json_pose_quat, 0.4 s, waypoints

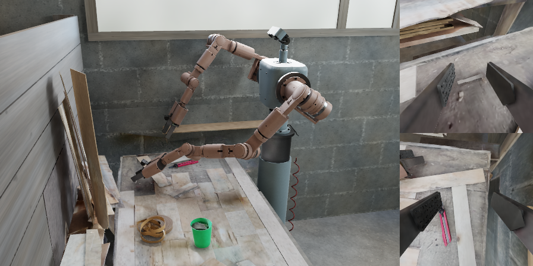R 597 -152 166, 50 9 -86, 18 -98 0, 82. L 757 99 30, 78 -30 -56, -34 -94 2, 50. Camera 600 1777 870, -9 -93 -34, -100 10 0
{"right": {"position": [0.597, -0.152, 0.166], "rotation": [0.024, -0.960, -0.089, -0.263], "gripper": 0.082}, "left": {"position": [0.757, 0.099, 0.030], "rotation": [0.091, 0.870, -0.148, 0.462], "gripper": 0.050}}

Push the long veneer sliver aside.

{"right": {"position": [0.598, -0.152, 0.166], "rotation": [0.023, -0.960, -0.089, -0.263]}, "left": {"position": [0.759, 0.098, 0.028], "rotation": [0.091, 0.869, -0.149, 0.463], "gripper": 0.049}}
